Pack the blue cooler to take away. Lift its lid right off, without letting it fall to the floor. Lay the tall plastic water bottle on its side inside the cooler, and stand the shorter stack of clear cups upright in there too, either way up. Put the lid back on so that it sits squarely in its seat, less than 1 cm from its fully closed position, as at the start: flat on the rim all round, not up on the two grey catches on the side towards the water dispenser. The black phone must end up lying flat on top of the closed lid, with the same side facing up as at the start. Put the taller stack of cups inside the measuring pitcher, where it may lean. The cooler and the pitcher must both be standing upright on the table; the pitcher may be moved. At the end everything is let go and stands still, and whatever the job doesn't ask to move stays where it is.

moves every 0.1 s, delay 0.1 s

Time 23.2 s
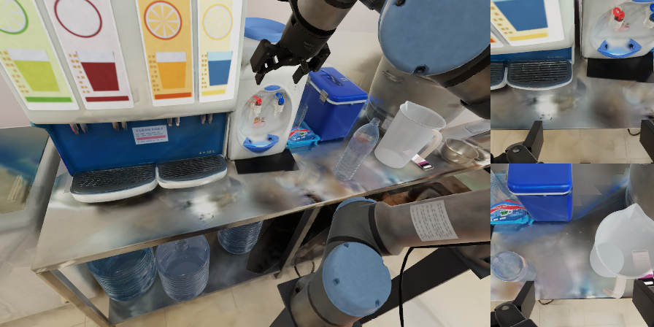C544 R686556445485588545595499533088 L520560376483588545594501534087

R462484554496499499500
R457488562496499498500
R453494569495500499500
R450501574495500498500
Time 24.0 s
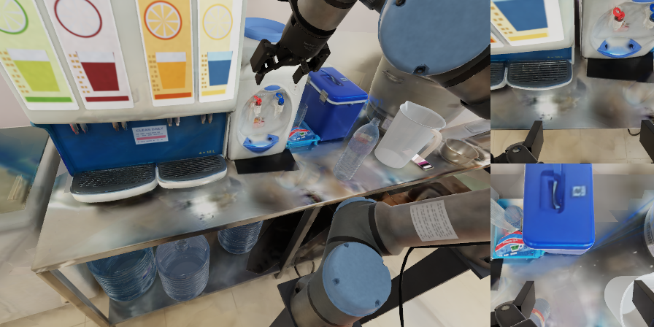C544 R651555493489593535594499534088 L520560376483588545594501534087

R453551580495500498500
R457557575495500499500
R461563569495500498500
R467565562495500499500
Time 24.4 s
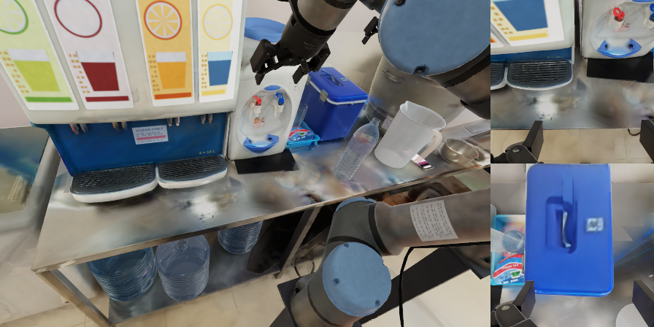C544 R634574522490595528594499534088 L520560376483588545594501534087

R472566554496500499500
R477562546496500499500
R482557538497499499500
R487548529497499499500
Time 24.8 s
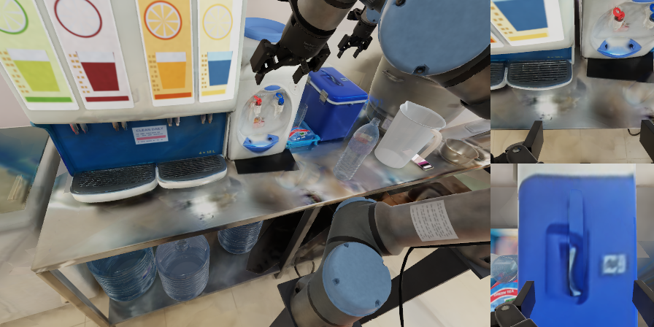C544 R623597541492597523594500535088 L520560376483588545594501534087

R491537520
R495522512
R498510505
R500502502
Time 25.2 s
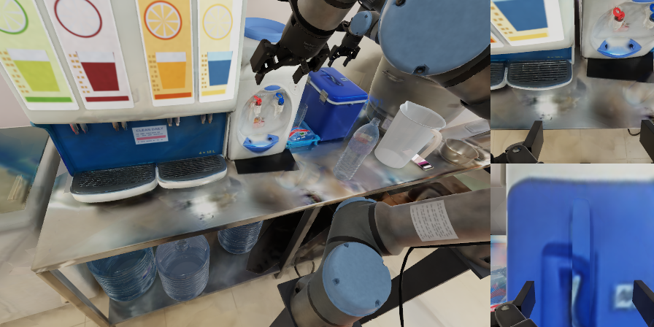C544 R620609547492597521594500535088 L520560376483588545594501534087

hold
hold
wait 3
R499506502500500500460
R499512503500500500460
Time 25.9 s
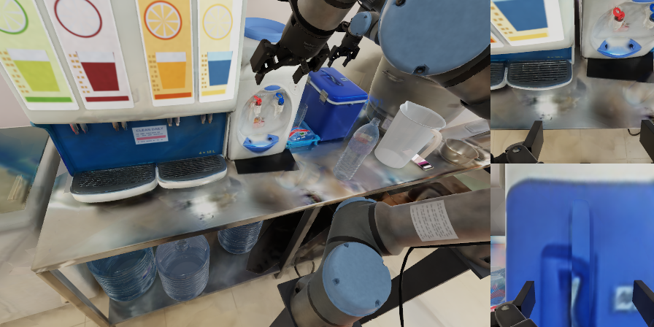C544 R620609548492597521594500535087 L520560376483588545594501534087

R499517503499501500460
R500518502499501500474
R499517502499501500491
R499515502
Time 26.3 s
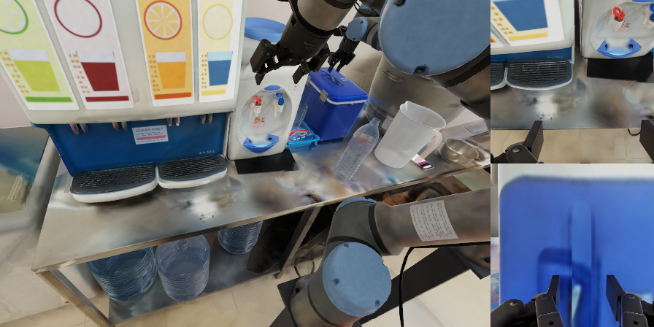C544 R620615549492598521594500535043 L520560376483588545594501534087

R499515502
R500514501
R500509501
R500505500
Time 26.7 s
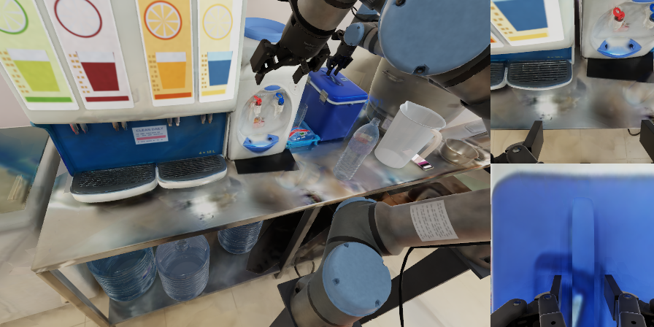C544 R619619550492598521594500535042 L520560376483588545594501534087

hold
hold
hold
R500500500500500500460
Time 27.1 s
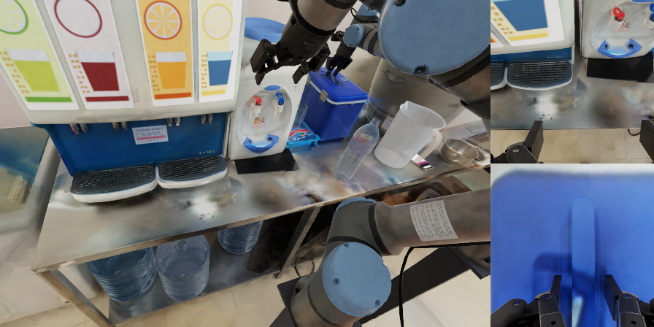C544 R619620550492598521594500535042 L520560376483588545594501534087

R500500500500500500460
R500500500500500500461
R500500500500500500478
R500500500500500500478
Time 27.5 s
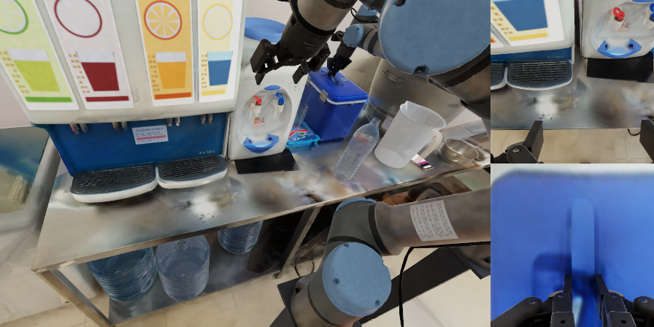C544 R619620550492598521594500534022 L520560376483588545594501534087

R500500500500500500478
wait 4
R500494500
R500488500
R500483500
R500482500
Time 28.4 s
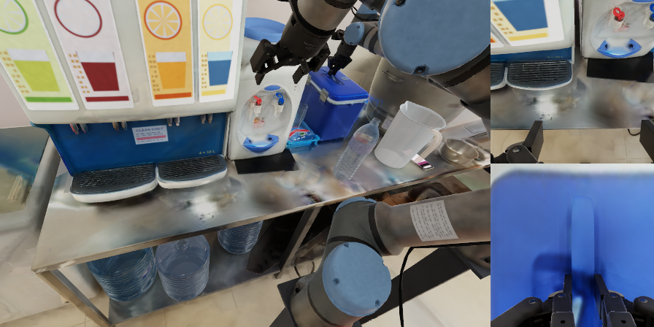C544 R619618550493598520594500534022 L520560376483588545594501534087

R500483500
R500483501
R500489501
R500495501
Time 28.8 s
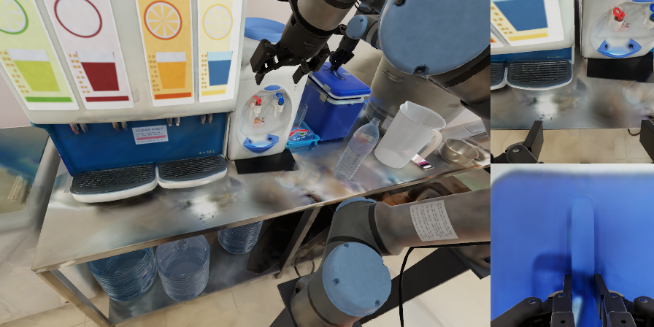C544 R619612550493598520594500534022 L520560376483588545594501534087

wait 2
R496493495
R486477481500501500490
R472452458500503500490
R461426433499504500490
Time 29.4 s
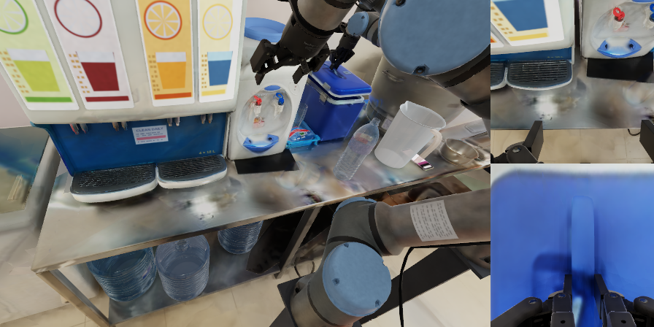C544 R617608546493598520594500534022 L520560376483588545594501534087

R458409409499506500490
R461398388499507500490
R477431423500505500490
R485429413499505500490
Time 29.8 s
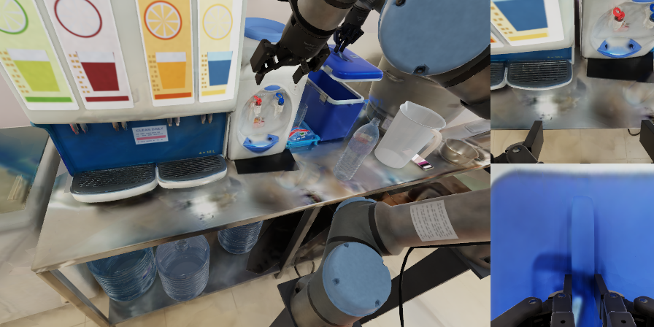C544 R603577513494598519596500527022 L520560376483588545594501534087

R495422394499506500490
R496430404499505500490
R511433405501506500490
R525434393501507499490
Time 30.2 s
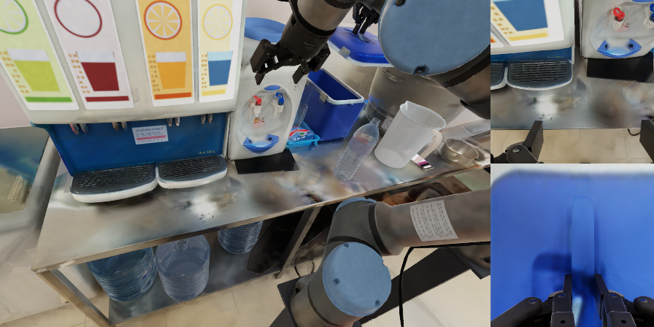C544 R601552480496598518598500520022 L520560376483588545594501534087

R522442405501505500490
R535450413501505500490
R548455411501506500490
R571444384501508500490
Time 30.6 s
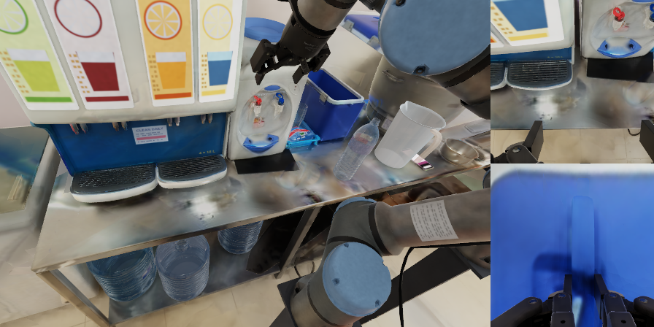C544 R612533446498598519599499513022 L520560376483588545594501534087

R576458407502508500490
R573472427502506500490
R566482446502505501490
R552489463502504501490
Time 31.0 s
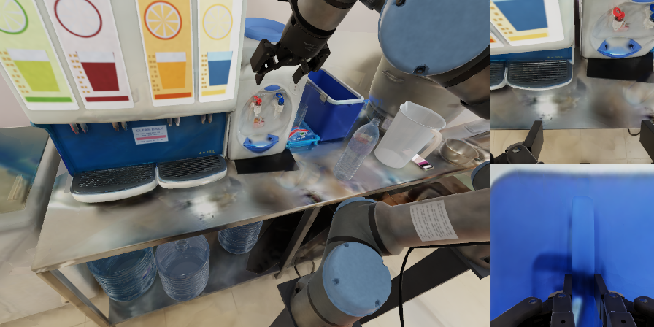C544 R639518413500598521600499504022 L520560376483588545594501534087

R532494479501503501490
R514498492
R503500499
hold
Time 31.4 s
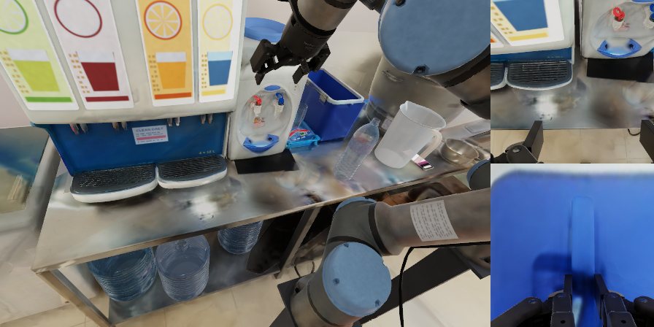C544 R650516405500598522600500500022 L520560376483588545594501534087

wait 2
R495503501
R478511505500504500490
R454524510499509500490
R429540514499515500490
